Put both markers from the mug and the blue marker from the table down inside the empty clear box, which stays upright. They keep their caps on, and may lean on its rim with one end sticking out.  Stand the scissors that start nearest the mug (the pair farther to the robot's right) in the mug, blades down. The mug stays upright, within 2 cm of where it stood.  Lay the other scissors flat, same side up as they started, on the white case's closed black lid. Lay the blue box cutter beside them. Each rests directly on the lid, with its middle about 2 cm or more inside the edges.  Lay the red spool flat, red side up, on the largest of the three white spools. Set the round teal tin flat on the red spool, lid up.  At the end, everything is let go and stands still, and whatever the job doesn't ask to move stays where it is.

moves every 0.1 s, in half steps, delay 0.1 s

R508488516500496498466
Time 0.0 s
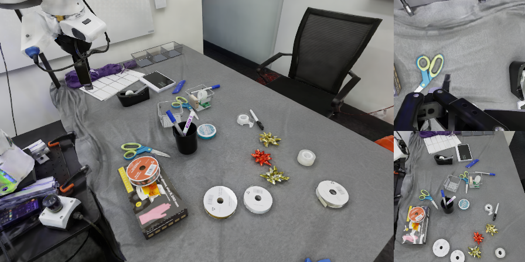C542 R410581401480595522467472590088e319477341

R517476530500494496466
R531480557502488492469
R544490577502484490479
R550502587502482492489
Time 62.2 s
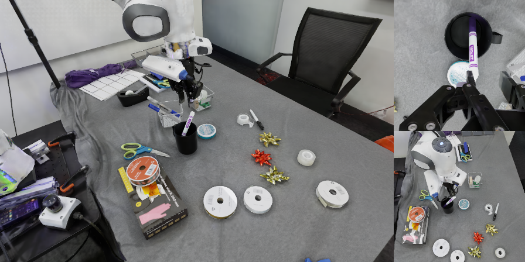C542 R483610406500600501423500563038e381487382

R522554505498494500500
R522548505
R520542505
R520532503
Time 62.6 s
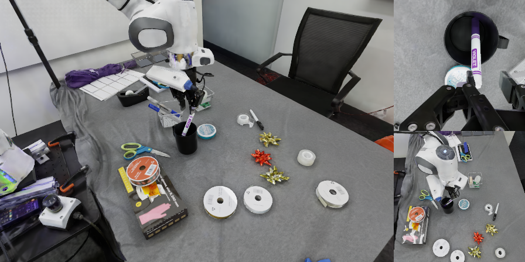C542 R484617406499600501420499561038e385490384

R520526503
R520524503
R520524503
R518526502
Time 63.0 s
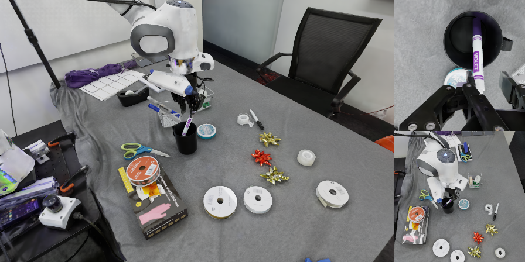C542 R484621406499600501420499560038e386492385

R518526502
R518524504
R518518504
R518514502
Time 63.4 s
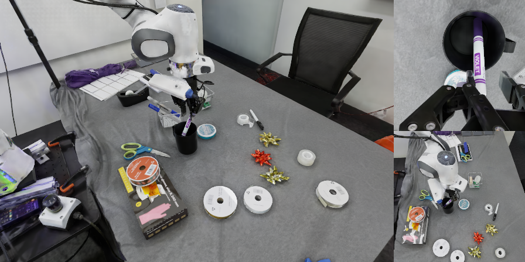C542 R484624406499600501420499560038e387493386

R518510502
R518506502
R518506502
R518506502
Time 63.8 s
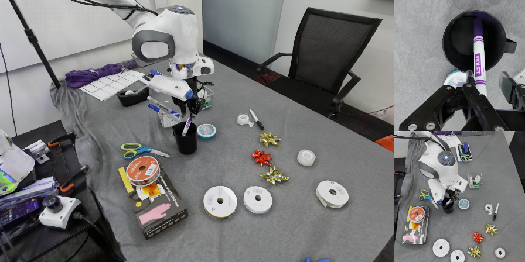C542 R484624406499600500420499560038e388493386

R516506502
R512506502
R506504502
R502502500
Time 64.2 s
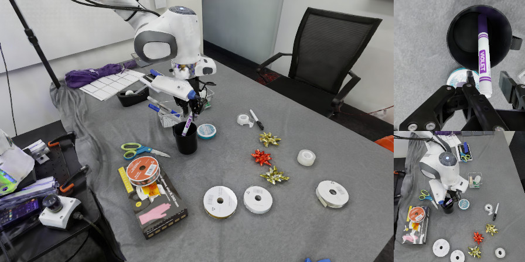C542 R486625407500600500420500560038e389494387

hold
hold
hold
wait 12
R498494498500508500462
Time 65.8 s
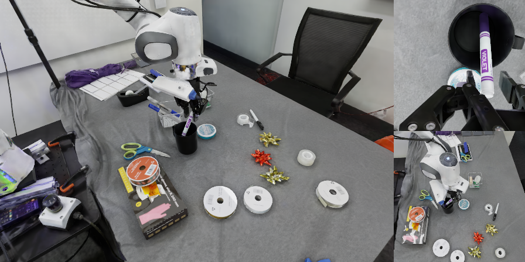C542 R486625407500600500420500560038e389494387

R498492496500516500462
R498494496500516500466
R496496496498512500476
R494498496498506500485
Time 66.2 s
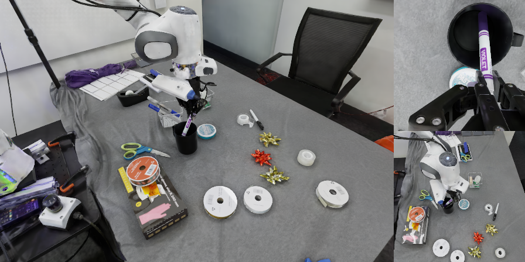C542 R487624407500600501423500564015e389494387

R494498498498504502486
R496476500498504502486
R498454502498502502486
R500414506
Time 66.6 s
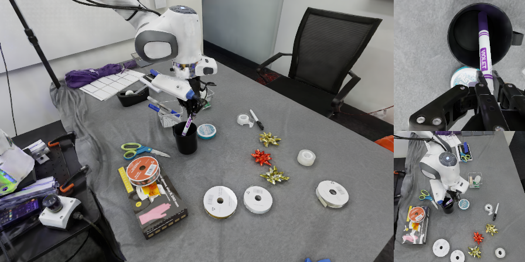C542 R487624407500600501425500566014e388494386

R502382508498502502490
R491378528496516504490
R479388545494530506490
R466424565492540508490
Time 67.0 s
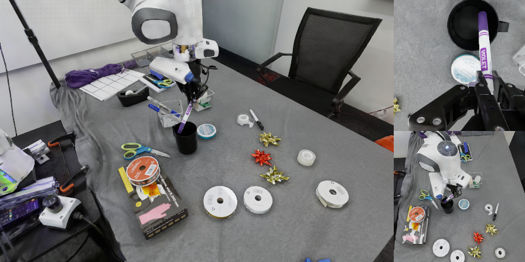C542 R488609410501600503428498569014e384489384

R460456577490544508490
R468482559488534508490
R470498557488534508490
R474504557488538508490
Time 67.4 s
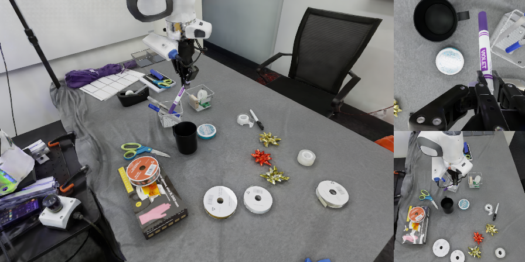C542 R482601422498600503443496582014e379486385

R483506544488532506490
R483516552488534506490
R482526560488538506490
R489528550488532506490
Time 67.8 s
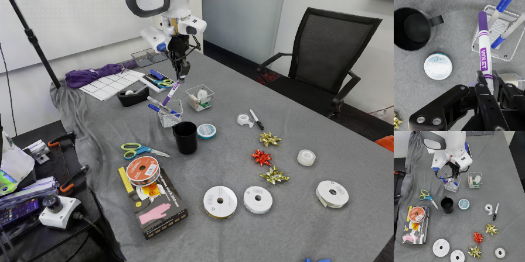C542 R477600431496600502459496591014e377487388

R489546552490532506490
R489560552490536506490
R495556542492530506490
R503572528492520504490
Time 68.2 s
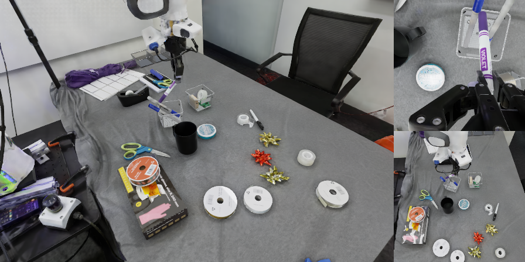C542 R473605438494600501475498597014e378489392

R512586518494512502490
R516574510496506500490
R516578508
R516572508
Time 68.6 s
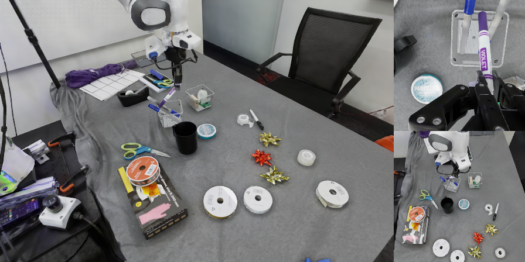C542 R472615440492600499481499598014e380493396

R514560508
R514556506
R514550506
R512548506
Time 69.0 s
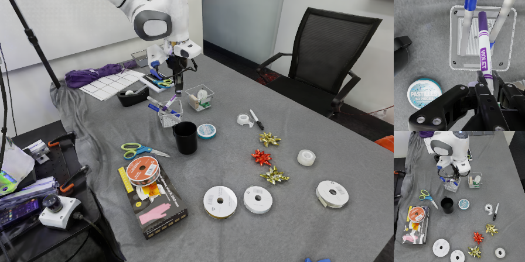C542 R472622440493600499482500598014e383496399

R512540506
R510538506
R510536506
R510536506
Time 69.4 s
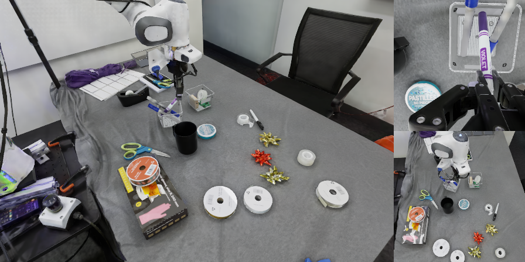C542 R473626440493600499483500599014e384498400

R512536506
R512538506
R512534506
R512528506
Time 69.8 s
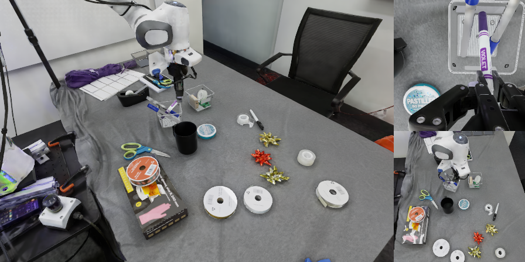C542 R472629440493600499483500599014e385499401

R512522506
R512518506
R512516506
R512516506
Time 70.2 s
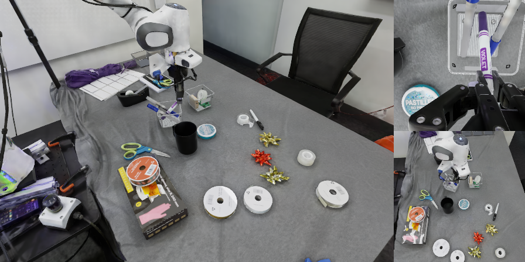C542 R473630440493600499483500598014e385500401

R508512504
R506506502
hold
hold
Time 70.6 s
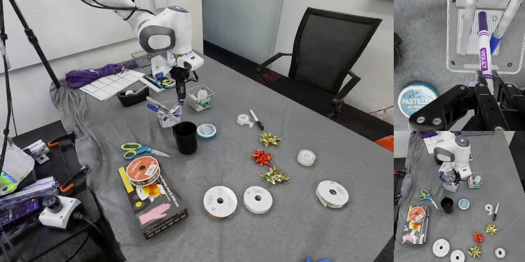C542 R474632441492600498481500598014e387502402

R498496500
R496496500
R494496498
R494496498
R494496498
R494496498
R494496498
R494496498
R494496498
R494496498
R494496498
R494496498
R494498498
R494498498
R496498498
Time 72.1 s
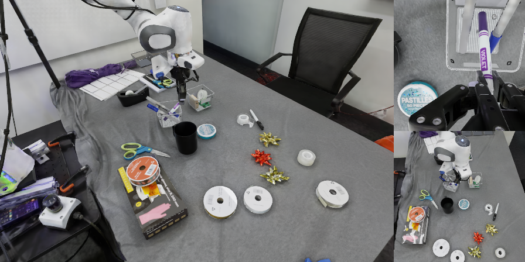C542 R474632441493600499481500598014e387502402

hold
hold
hold
hold
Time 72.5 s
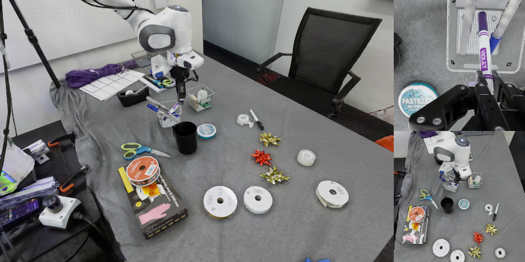C542 R474632441492600499481500598014e387501402

hold
R500502500500500500540
R500502500500500500540
R500500500500500500540
R502500500500500500540
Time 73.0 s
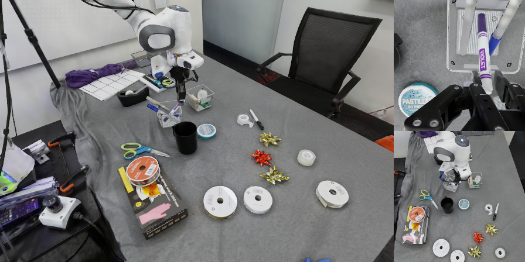C542 R474632441492600499482500598029e386501402

R502478502500500500534
R502456502500500500525
R498420488500504502516
R495392474502506504507
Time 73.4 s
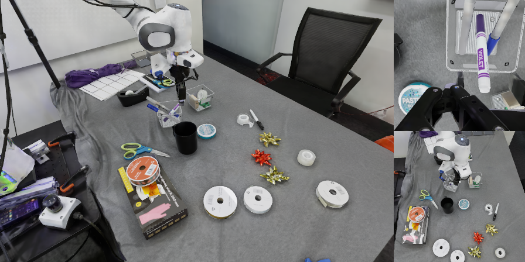C542 R473629441492600499482499598064e386500401

R487400446502510508500
R480420421502514510500
R472448405504516512500
R476474423502512508500
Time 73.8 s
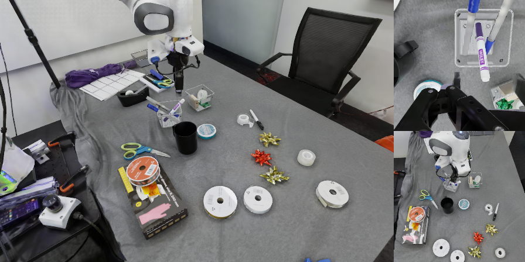C542 R472615436487599503486496599068e382493395

R474488423504512510500
R470492423504512510500
R468490415506514512500
R478490435506510508500
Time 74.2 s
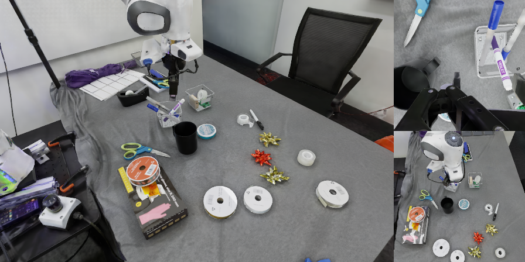C542 R468612424482598505494494600068e380489388

R476490431508510510500
R474490427508512510500
R470494417510514512500
R478494433508510508500
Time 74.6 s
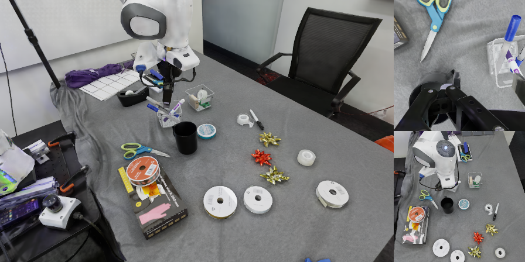C542 R464611413477597509500491600068e379486383

R478496431508512508500
R476496427508512510500
R472498419508514512500
R482498435506510508500
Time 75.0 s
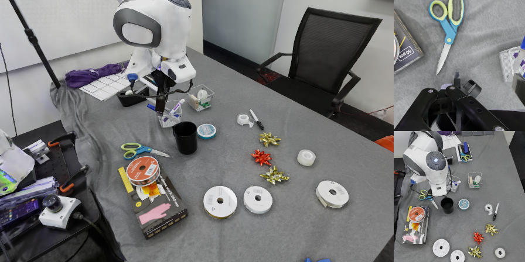C542 R460611402472595514507488599068e378484379

R482500432508512508500
R478502427508512508500
R474506417508514510500
R482504433506512508500
